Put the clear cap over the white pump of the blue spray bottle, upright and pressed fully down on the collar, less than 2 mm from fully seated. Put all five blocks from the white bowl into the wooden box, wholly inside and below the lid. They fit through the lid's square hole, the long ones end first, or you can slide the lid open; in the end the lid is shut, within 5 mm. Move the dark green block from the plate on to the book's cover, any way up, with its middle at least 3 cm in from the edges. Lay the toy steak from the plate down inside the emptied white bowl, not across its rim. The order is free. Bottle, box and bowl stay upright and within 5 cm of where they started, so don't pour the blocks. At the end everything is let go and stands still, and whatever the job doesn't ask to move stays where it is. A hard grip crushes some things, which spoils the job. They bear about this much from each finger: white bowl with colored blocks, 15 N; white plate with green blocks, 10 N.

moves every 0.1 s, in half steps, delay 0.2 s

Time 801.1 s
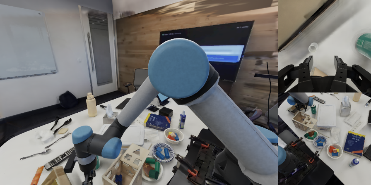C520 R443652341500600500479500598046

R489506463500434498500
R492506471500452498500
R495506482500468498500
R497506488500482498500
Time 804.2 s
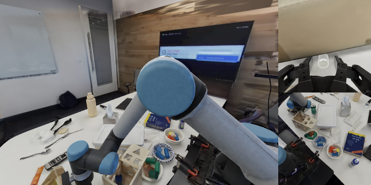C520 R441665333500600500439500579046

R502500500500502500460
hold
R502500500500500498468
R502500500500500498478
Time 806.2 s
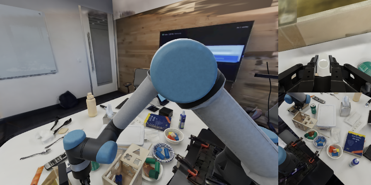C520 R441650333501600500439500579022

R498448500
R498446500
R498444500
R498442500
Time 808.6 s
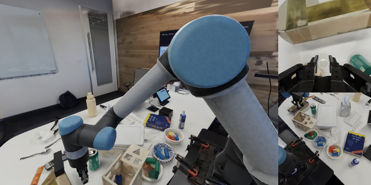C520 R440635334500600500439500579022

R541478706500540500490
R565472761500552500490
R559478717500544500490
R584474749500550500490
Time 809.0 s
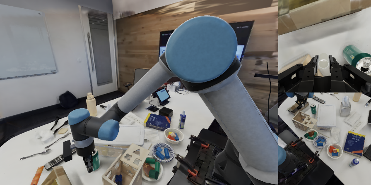C520 R442633349500600500447500585022

R616470779500558500490
R600476728500548500490
R639470763500558500490
R610478694498544500490
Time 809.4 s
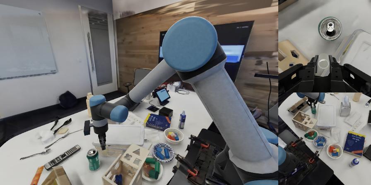C520 R451630379500600500466500594022

R654472732498556500490
R624480675498544500490
R675474713500556500490
R641480663500544500490
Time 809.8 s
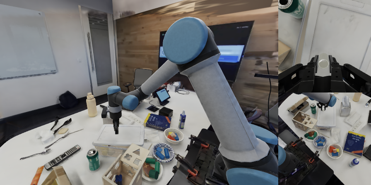C520 R465627406500600500486500599022

R696474697500556500490
R658480648500544500490
R716474676500558500490
R671480631498546500490
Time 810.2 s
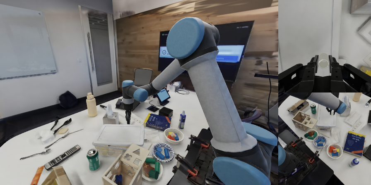C520 R484624429500600500506500600022

R728476653498558500490
R680482613498544500490
R734478625498556500490
R684484591500544500490
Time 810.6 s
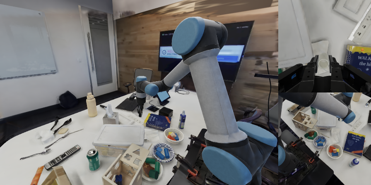C520 R506621448500600500527500596022

R734478597500554500490
R774476594500562500490
R727480573500552500490
R754478562500558500490
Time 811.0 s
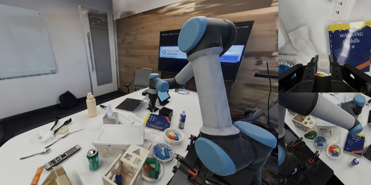C520 R531618461500600500546500589022

R763480545498560500490
R708484529498548500490
R717484518498548500490
R708486507498546500490
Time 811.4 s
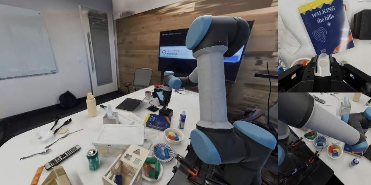C520 R561615470500600501566500575022

R701486498500546500490
R677488493500540500490
R635492490500532500490
R589496488500522500490
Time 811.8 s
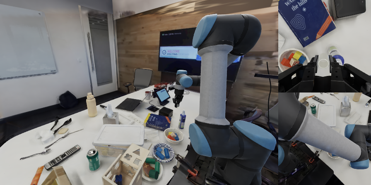C520 R586613472500600500579500562022

R553498492500514500490
R529500494500508500490
R514500495
R508500497
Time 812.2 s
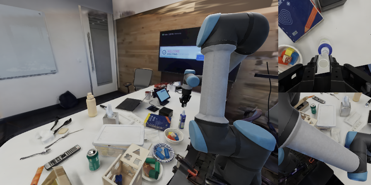C520 R598612472500600500585500553022

R506502496
R504502496
R502502496
hold
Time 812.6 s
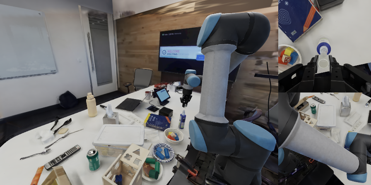C520 R599612471500600500585500552022

hold
hold
hold
hold
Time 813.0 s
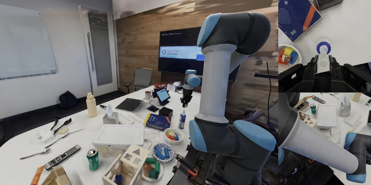C520 R600613471500600500586500552022

R498512502
R498522504
R496532504
R496542502
R496548500
R496552500
R496554498
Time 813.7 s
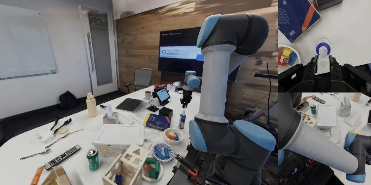C520 R600615471500600501586500552022

R496544498
R496536498
R496530498
R496526498
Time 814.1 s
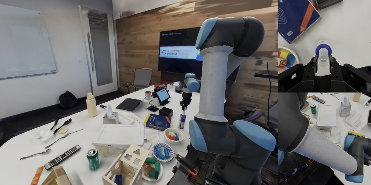C520 R600620472500600501586500552022

R496524498
R496522498
R496522498
R496518498
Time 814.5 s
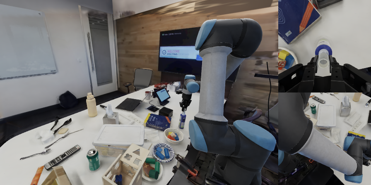C520 R600623472500600501586500552022

R496514498
R496512498
R496510498
R496508498
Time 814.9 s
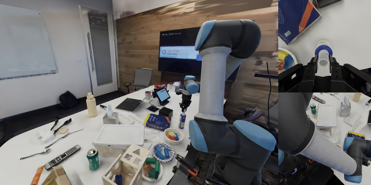C520 R600624472500600501586500552022

R498506498
R498502498498500500524
R498502498498500500524
R498502498498500500524
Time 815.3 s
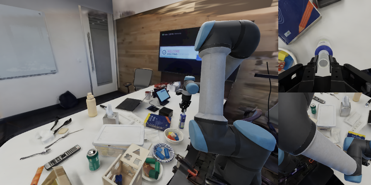C520 R599625472500600501586500552022

R498502498498500500524
R500502498498500500517
hold
R502486500
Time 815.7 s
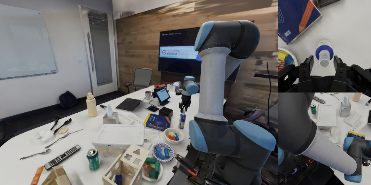C520 R599626471500600500586500552045

R502472502
R502460504
R502450504
R502446504
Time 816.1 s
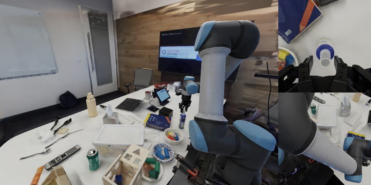C520 R599625471500600499586501552046

R502452504
R502450504
R502448506
R502446506
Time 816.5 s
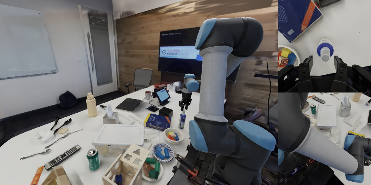C520 R599620471500600499586501552046

R502442506
R502442504
R502448504
R502460504
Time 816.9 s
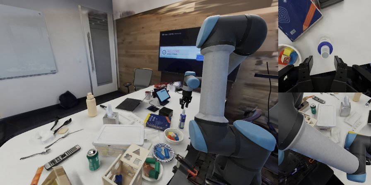C520 R599615471500600499586501552046

R502472504
R502480504
R502486504
R502490504
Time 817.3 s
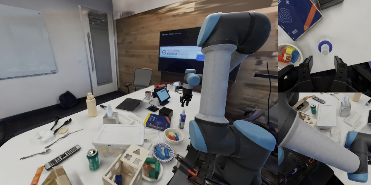C520 R599611471500600499586501552046

R502494504
R502498502
R500500502
hold
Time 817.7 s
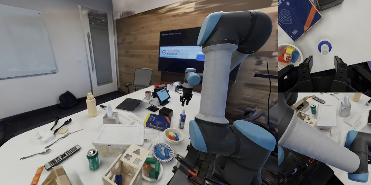C520 R599609471500600499586500552046

hold
R496506498500496500500
R485516489500486500500
R470532474498470502500
R449552456496452502500
R431570435496434502500
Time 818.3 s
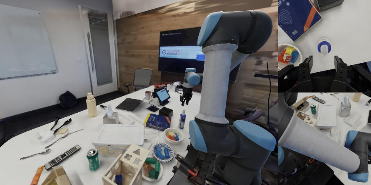C520 R599609471500600500585500553046

R416586418494420502500
R405596399492406501500
R398600384492398501500
R399602372492392501500
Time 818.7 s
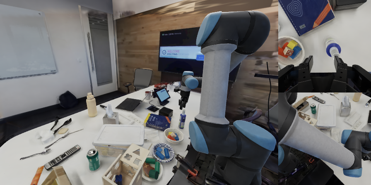C520 R592616465500600499569500572046

R402598365492390503500
R410590363492392503500
R419582366492400503500
R433570377492410503500
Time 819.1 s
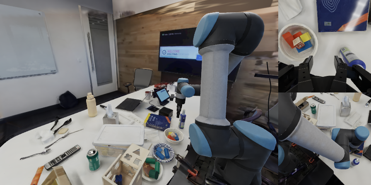C520 R580627452500600497532503595046

R448556394492426501500
R462542417494444502500
R476528442494464502500
R487520463496480500500
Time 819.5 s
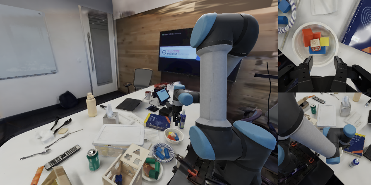C520 R571635438501600495494505600046

R492512477496490500500
R495510484
R497508488
R499508490
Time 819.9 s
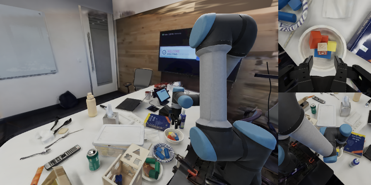C520 R569637433501600494483506598046

R499506492
R498504494
R500502496
hold
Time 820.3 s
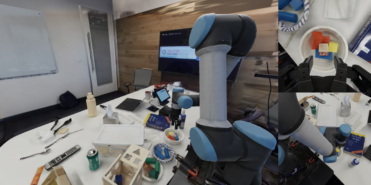C520 R569638432501600493482507598046

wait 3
R500510502
R500522502
R500534500
R500542500
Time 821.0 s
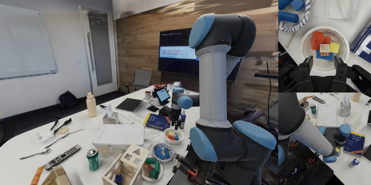C520 R569639432502600492482508598046

R500546500500498500500
R500540500
R500542500
R500542498
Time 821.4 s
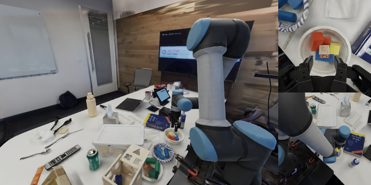C520 R569643432502600492482508598046

R500546498
R500548498
R500548498
R500546498
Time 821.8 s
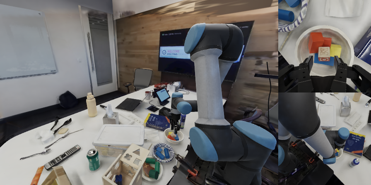C520 R569648431502600492481508598046

R500538498
R500530498
R500520500
R500512500
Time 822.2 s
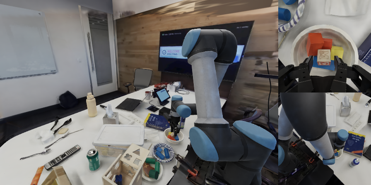C520 R569654431502600492481508598046

R500506502
hold
R500502502500500500460
R500500502500500500460
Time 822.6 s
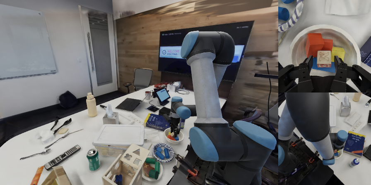C520 R569656431502600492481508598046

R500500502500500500460
hold
R500486502500500500468
R500476502500500500472
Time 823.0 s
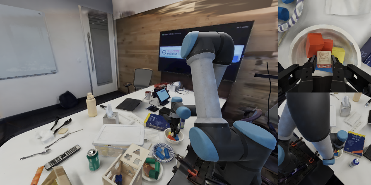C520 R569656431502600492481508598030

R500464502500500500472
R500454502500500500472
R500450502
R500448500
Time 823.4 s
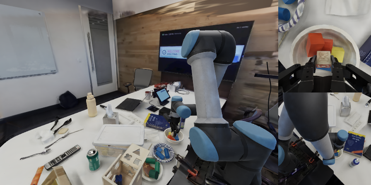C520 R569654431502600492481509598028

R500448500
R500456500
R500456500
R500456498
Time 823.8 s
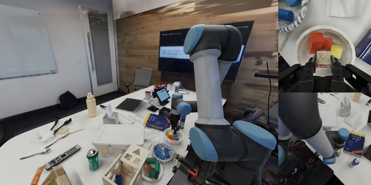C520 R569649431502600492481509598028

R500452498
R500450500
R500448500
R500452500
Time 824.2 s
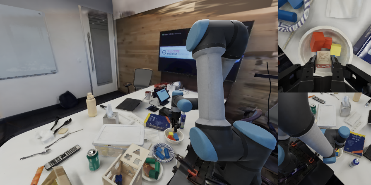C520 R569643431502600491481509598028

R500464500
R500474500
R500484502
R500490502
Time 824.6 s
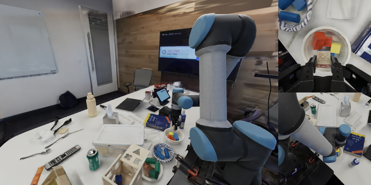C520 R569638431502600491481509598028

R500494502
R500494502
R500496502
hold
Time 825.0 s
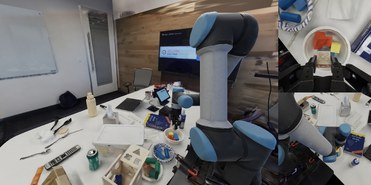C520 R569637431502600491481509598028

hold
hold
hold
hold
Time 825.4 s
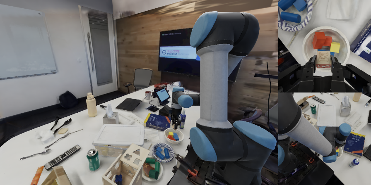C520 R569637431502600492481508598028

R492500497
R466496494502498502490
R427492483504496504490
R380484469506494506490
R333478450507492509490
R291470423507492511490
R257464390507490515490
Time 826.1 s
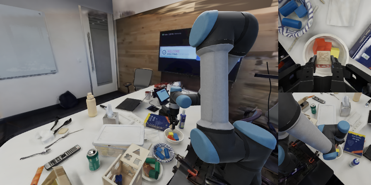C520 R562636429501600493480507598028

R304470406505492512490
R292466375503490514490
R285460342501488516490
R329468365501490512490
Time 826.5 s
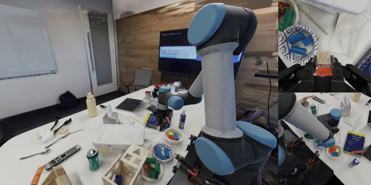C520 R536632419496600496476503597028

R316462328499488514490
R315458292495488516490
R354466327495490512490
R352462295493488514490
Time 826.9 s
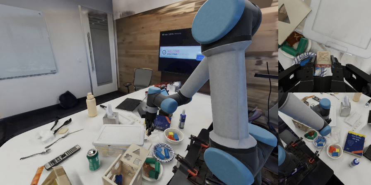C520 R513628402491599496471501596028

R364460272491488513490
R397468314491490511490
R405464295489490511490
R419464292489490509490
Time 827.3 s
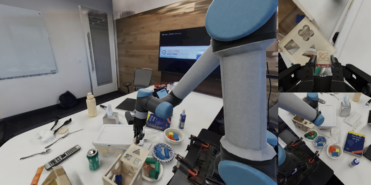C520 R495623378485599493466502594028

R429464290489490509490
R444468307489490507490
R461474349492492505490
R477482398494494504490
